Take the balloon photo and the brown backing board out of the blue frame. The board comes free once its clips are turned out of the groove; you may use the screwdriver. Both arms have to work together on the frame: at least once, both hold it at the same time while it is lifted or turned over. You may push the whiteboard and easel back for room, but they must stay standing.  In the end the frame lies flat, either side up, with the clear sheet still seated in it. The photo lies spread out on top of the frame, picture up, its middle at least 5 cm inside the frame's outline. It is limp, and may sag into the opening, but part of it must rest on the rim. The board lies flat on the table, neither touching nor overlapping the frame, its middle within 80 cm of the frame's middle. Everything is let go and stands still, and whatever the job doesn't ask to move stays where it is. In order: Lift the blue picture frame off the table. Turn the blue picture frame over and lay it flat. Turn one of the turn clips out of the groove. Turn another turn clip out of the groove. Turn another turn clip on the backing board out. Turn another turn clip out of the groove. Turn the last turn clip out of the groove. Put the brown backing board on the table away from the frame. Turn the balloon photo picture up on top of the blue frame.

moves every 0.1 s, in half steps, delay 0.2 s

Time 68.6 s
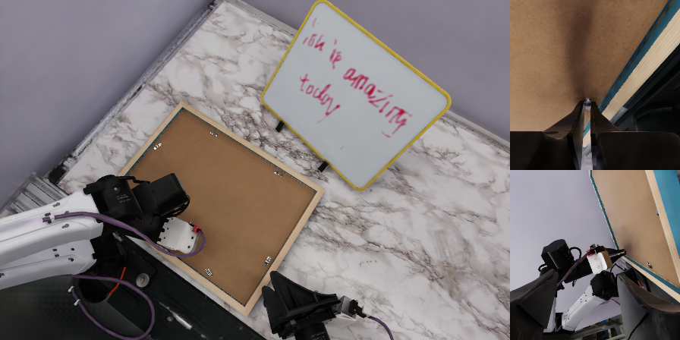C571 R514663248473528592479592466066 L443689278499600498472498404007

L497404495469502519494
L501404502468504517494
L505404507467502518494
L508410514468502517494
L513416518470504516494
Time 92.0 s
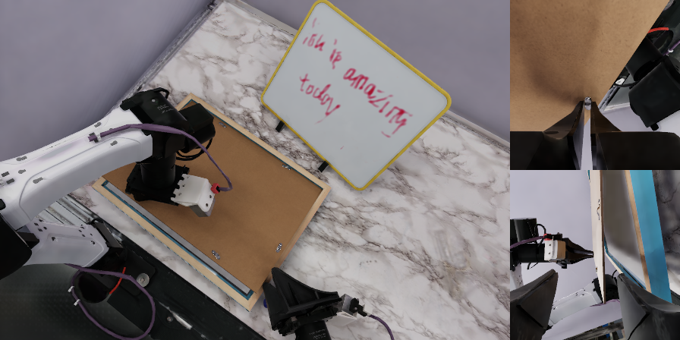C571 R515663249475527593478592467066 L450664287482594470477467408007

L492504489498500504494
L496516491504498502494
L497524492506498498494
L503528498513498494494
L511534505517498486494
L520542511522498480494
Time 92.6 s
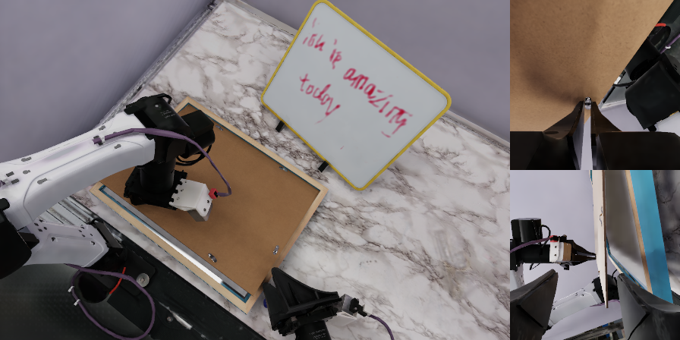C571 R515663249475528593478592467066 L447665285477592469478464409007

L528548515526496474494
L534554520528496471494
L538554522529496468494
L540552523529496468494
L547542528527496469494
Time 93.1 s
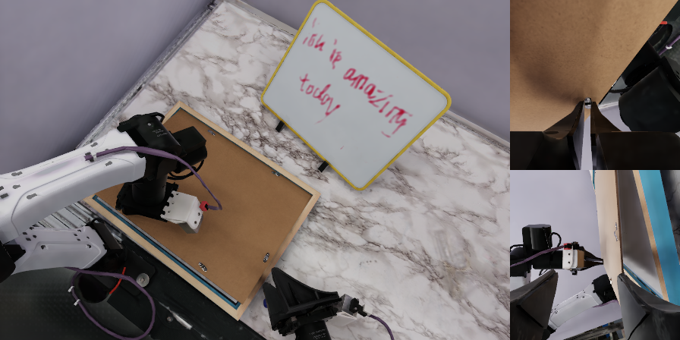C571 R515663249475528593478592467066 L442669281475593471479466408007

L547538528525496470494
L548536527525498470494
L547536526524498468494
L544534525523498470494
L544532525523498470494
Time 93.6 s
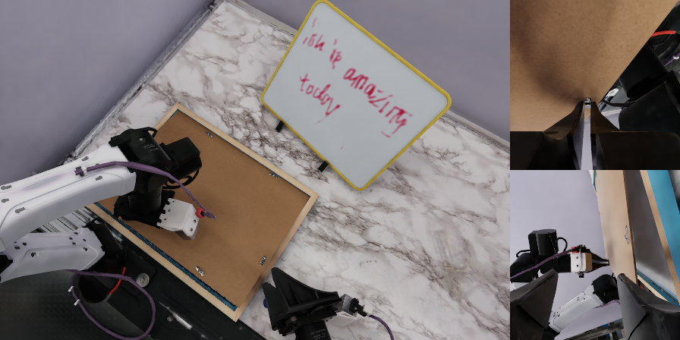C571 R515663249475528593479592467066 L441674279478594476478471407007

L547532526523498470494
L548530527521498471494
L549528529521498471494
L553526531519498472494
L555524533519498472494
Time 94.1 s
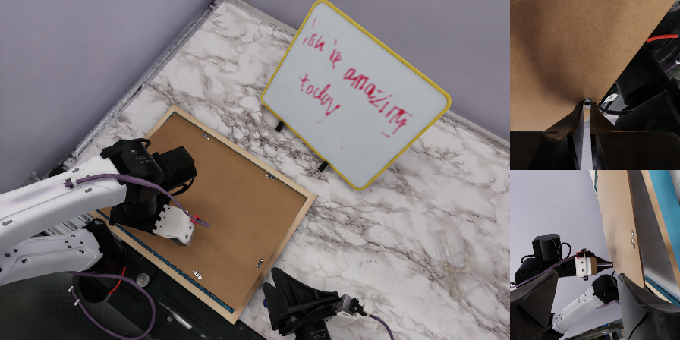C571 R515663249475528593479592467066 L439675277479595478477473406007

L555522533519498472494
L556522534519496472494
L556522534519496472494
L556520534518498473494
L554520535518498473494
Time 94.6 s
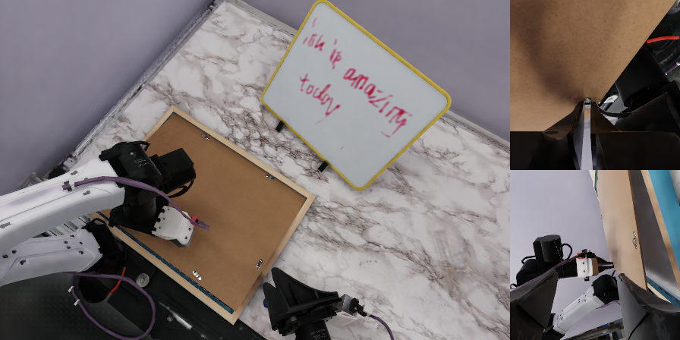C571 R515663249475528593479592467066 L439676276480596479477474406007

L552518537518500473494
L551518535516500474494
L547516533516500477494
L542514529513500481494
L537512525510500483494
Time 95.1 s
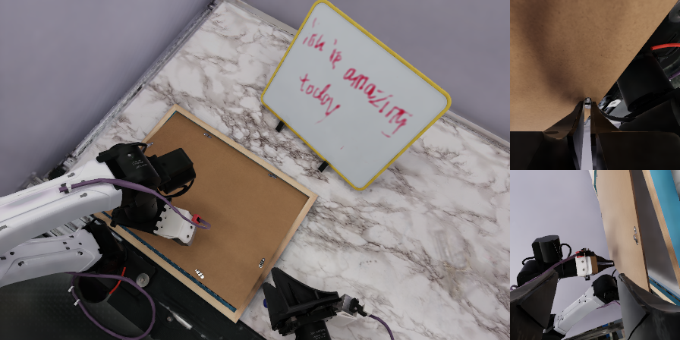C571 R515663249475528593479592467066 L440677278483597482477478405007

L531508520508500487494
L522506514505502489494
L517504510503502493494
L511502505
L506500501
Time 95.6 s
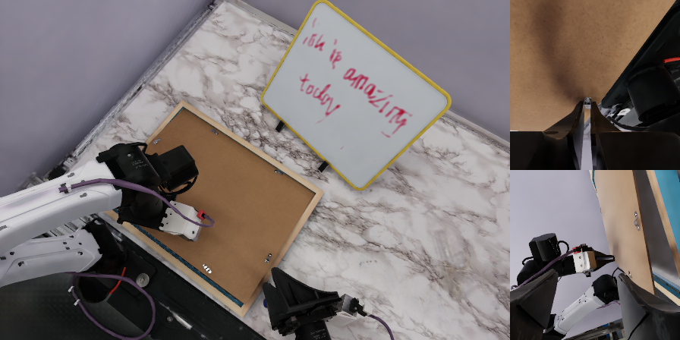C571 R515663250475528593478592467066 L444678280489598486476484404007

hold
hold
L498498497
L498498497
hold
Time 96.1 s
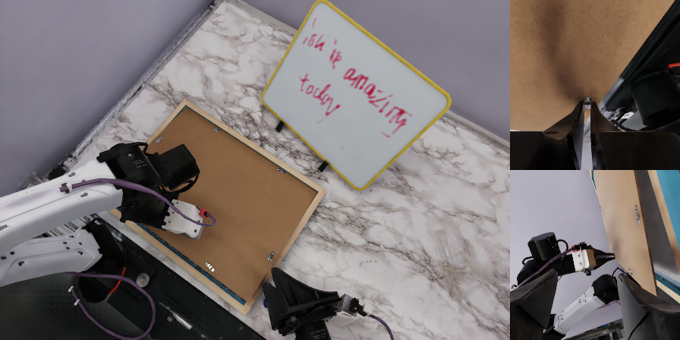C571 R515663250475528593478592467066 L445679281491599487476486404007

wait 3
L497500495
L493502490499500498494
L491504487
L489506484500498497494
L486506483
L483508480
L484508484
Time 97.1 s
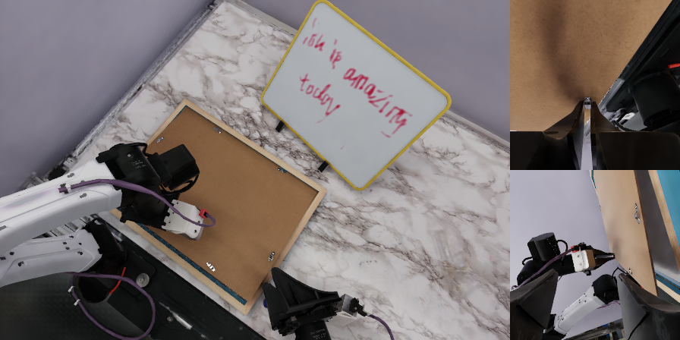C571 R515663250475528593478592467066 L446679281492599488475486404007

L484508484
L484508487
L484508487
L484508487
L484508487
L485506489
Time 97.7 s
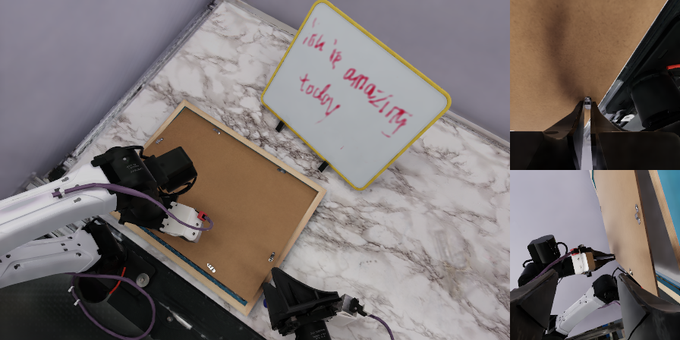C571 R515663250475528593478592467066 L445679280494599488474487404007

L489504491
L491502494
L492502496
L492500496
L493500497
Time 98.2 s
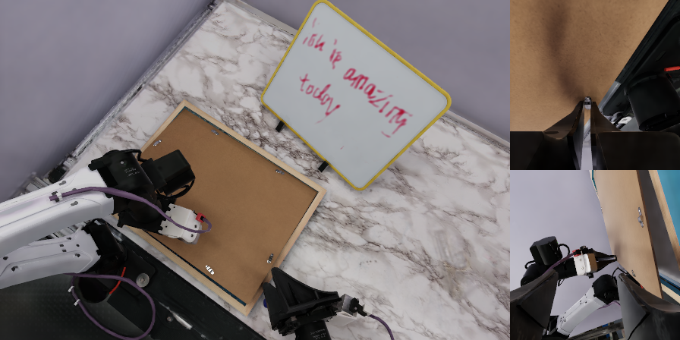C571 R515663250475528593478592467066 L445680279494599488475487404007

L494500499
L494500499
L494500499
L494500499
L494500499
L494500499
L496500501
L497500500
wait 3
L491486494496502505494
L485474489491502509494
L486462488488502511494
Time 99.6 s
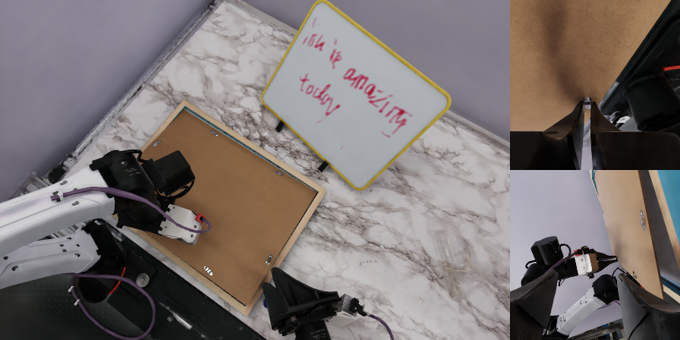C571 R515663250475528593478592467066 L444680279493599487476486404007

L491452491486502512494
L502446499487502509494
L504444502486504508494
L507444507485502506494
L510444510485502506494
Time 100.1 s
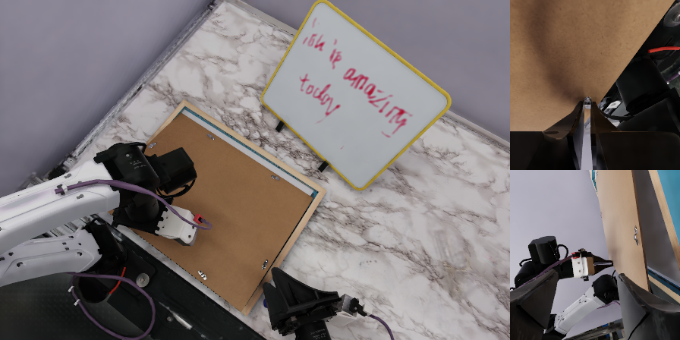C571 R515663250475528593478592467066 L442675277485597481476478405007

L512448514486500505494
L513452515488500504494
L514460517491500501494
L517466520493500500494
L518474519494500499494
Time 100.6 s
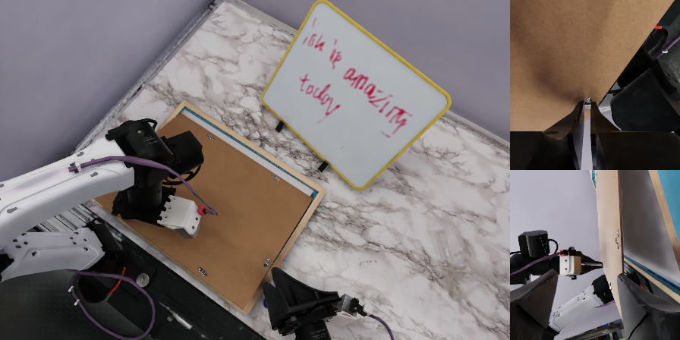C571 R515663250475528593478592467066 L443667279478594472478467408007

L518478519
L516484516
L515486514498500494494
L514488512500500493494
L514488512500500493494
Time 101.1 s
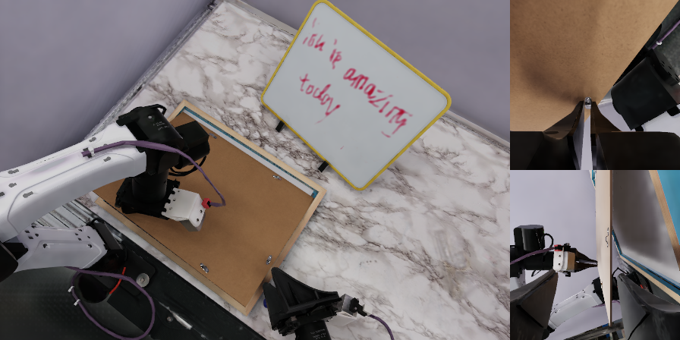C571 R515663250475528593478592467066 L444664280475592469480463409007

L512490511501500492494
L512490511501500492494
L512492511501500492494
L512490511501500492494
L511492509501498492494
L508494504501498494494
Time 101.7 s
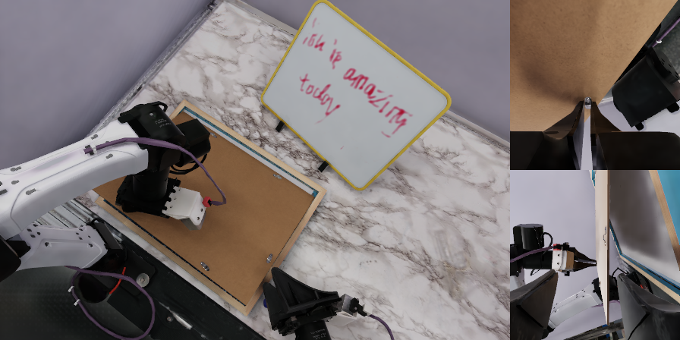C571 R515663250475528593478592467066 L445663281475591468479463410007

L504496499
hold
hold
hold
hold
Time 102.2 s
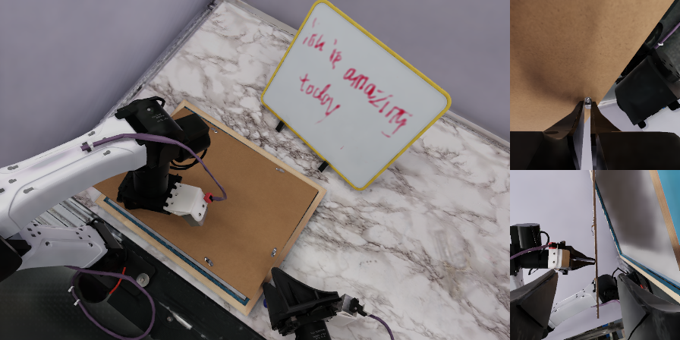C571 R515663250475528593478592467066 L446662282478592468479464409007

hold
R495496503502498499500
R490492510
R486494525
R484496540
R482502544
R485502542507498503500
R489492532511498505500
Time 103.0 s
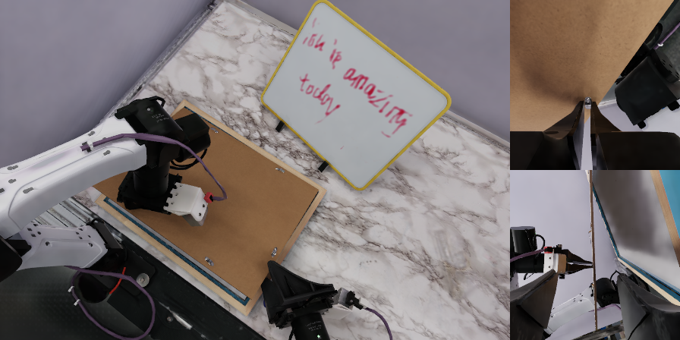C571 R513665253475530592480591464066 L446662282478592468479464409007

R491486529511500505496
R492484523511500505500
R490486521511500505500
R493494517510500503500
R494500512507500503486
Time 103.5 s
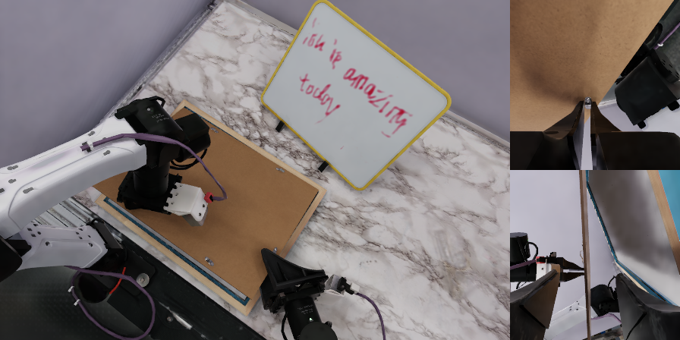C571 R511667259474530592481591465063 L446662282478592468479464409007

R492498510507500503486
R493492507507500503490
R496490505507500503500
R498488504507500503500
R500490503
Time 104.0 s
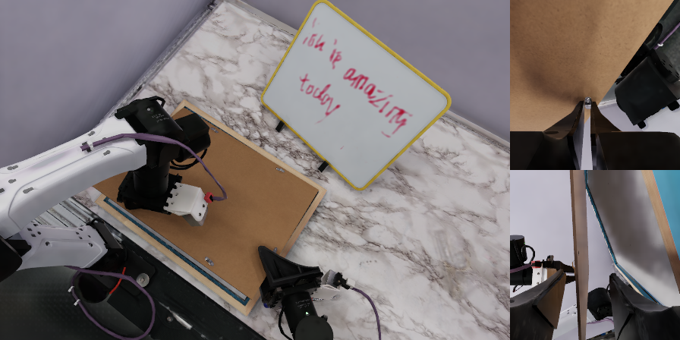C571 R510669261474529592480592465049 L446662282478592468479464409007

R498492501
R500494500
R500494500
hold
hold
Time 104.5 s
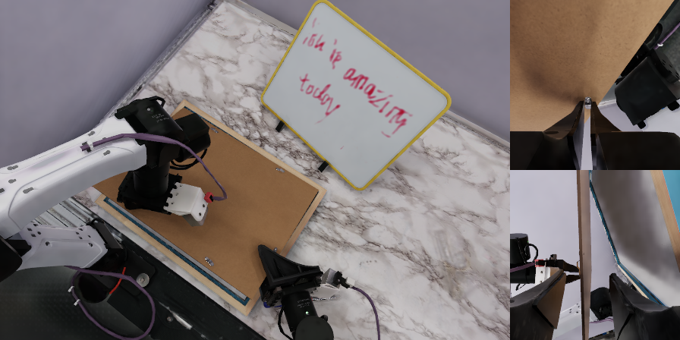C571 R510668261474527593480592467049 L446662282478592468479464409007

hold
hold
hold
R502502499498500501460
R502502499498500501460
R502502499498500501463
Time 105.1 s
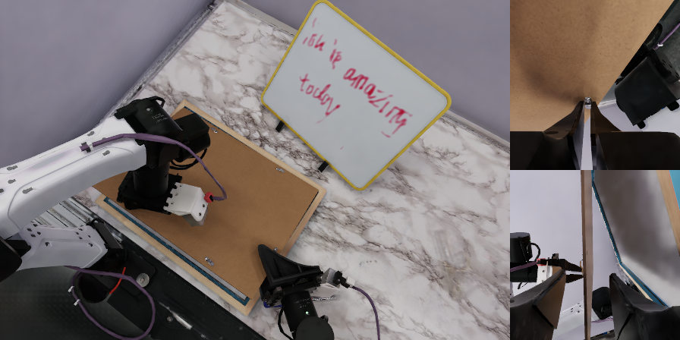C571 R510668261474526593479592468043 L446662282478592468479464409007

R499502498500500500490
hold
hold
hold
hold
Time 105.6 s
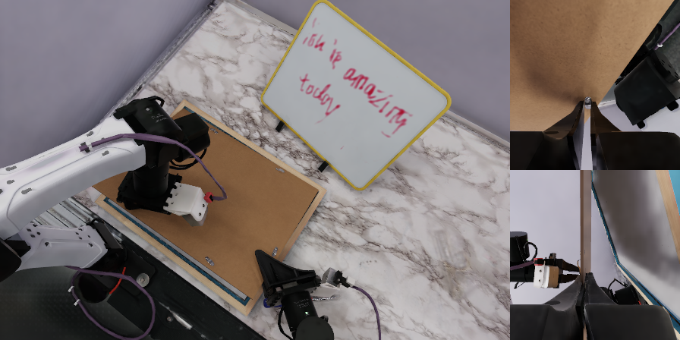C571 R510668261474526593481593468002 L446662282478592468479464409007

hold
hold
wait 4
L497502500500502500514
L497502500500500500513
L497500500500500500512
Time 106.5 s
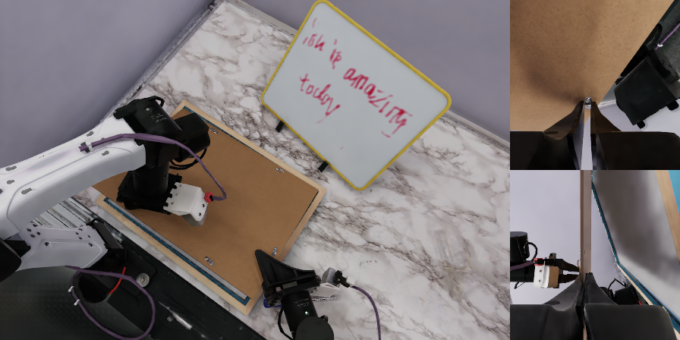C571 R510668261474526593481593468002 L446662282478592468479464409007

hold
hold
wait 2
L507464510520500486500
R501494502 L515424521539500473500
R502464503508500494499 L501398543552464459500
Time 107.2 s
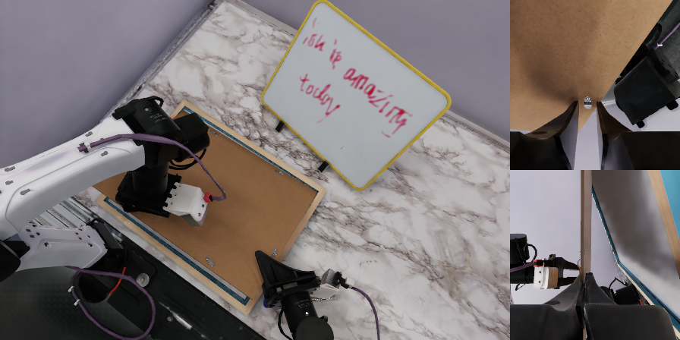C571 R510669261473527592479592467002 L446662282479593469479464409019

R502436503515500487499 L479388554550426456500
R507418507524498476499 L449398555532394458500
R509406513538498466499 L442408553520384459500
R515410521545500456499 L446418548520386452500
R520418525546500451499 L448422544527388444500
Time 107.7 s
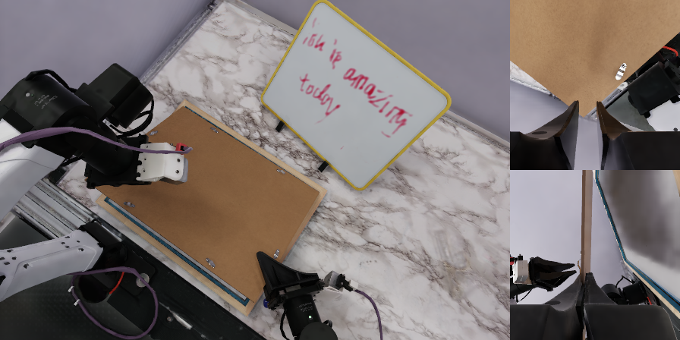C571 R510662260473524593478593470002 L444644294512599501509500400019

R544400525546508458499 L438432541535388439500
R564370526551512469499 L434434546545388435500
R581346519552516481499 L471468542536426453500
R590342513550518484499 L508494543528468473500
R596356504544518486499 L536520541518502490500
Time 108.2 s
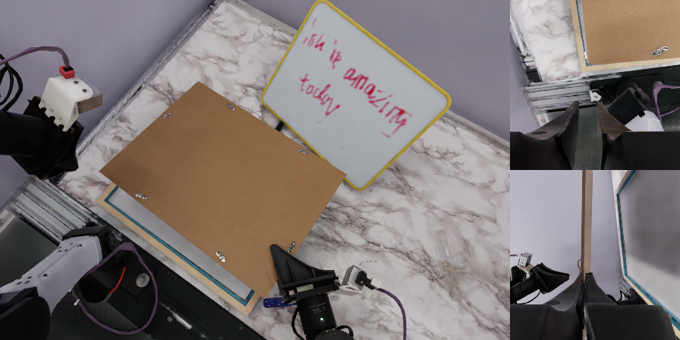C571 R519651263482510598494599488002 L427632297526590534580500440019

R597368498537518486499 L533534543513504498500
R597390488527526486499 L523534550517500503500
R593404479519534485499 L516534557520496508500
R594414471513540484499 L514534561521494510500
R603422469507546483499 L515534563521494510500
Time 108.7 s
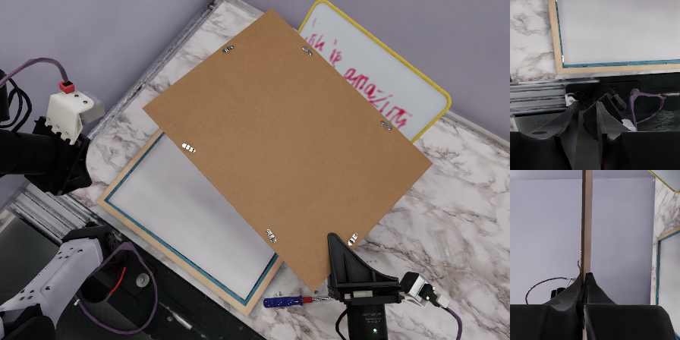C571 R541629263501489599493599511002 L433638291532590529581490443019

R615430469503552483499 L545534557521494510500
R624436467501558484499 L574534551520494508500
R618448466499558484499 L601534544522492507500
R613456463497556485499 L614532545523482501500
R603466462495556486499 L625534547522474497500
